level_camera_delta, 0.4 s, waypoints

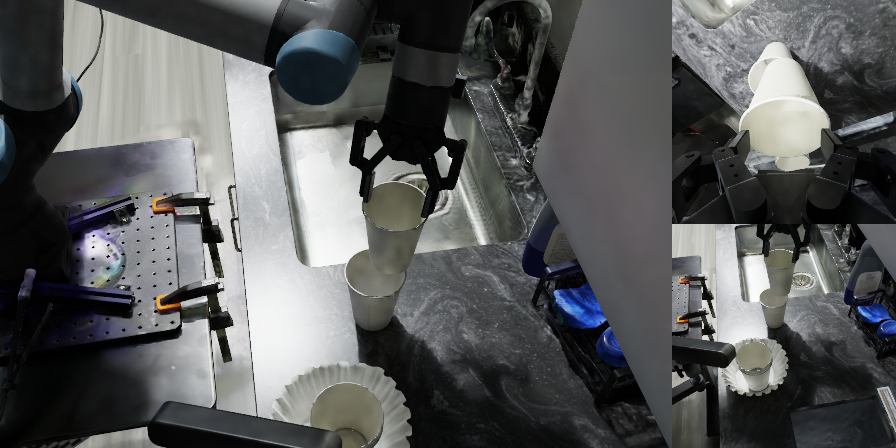R 77 657 592, -16 88 -44, 95 1 -33, 68. Camera 902, 0 77 64, 100 0 0

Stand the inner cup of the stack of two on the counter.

R537460530500500499501
